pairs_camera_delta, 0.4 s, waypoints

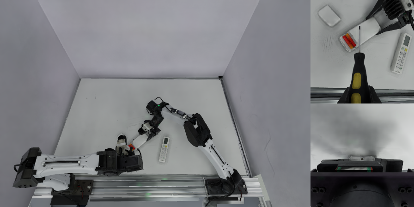R -64 202 1008, -57 78 26, 68 62 -38, 54. L -126 262 808, 13 8 99, 96 -24 -11, 24. Camera 964, 0 -56 -83

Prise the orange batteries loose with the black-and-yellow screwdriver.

R: position x=+1 y=+1 z=+2 rotation rx=+0.1 ry=+0.4 rz=+0.2 grip=-41 | L: position x=+9 y=-10 z=+21 rotation rx=+17.7 ry=+15.1 rz=+9.8 grip=-24
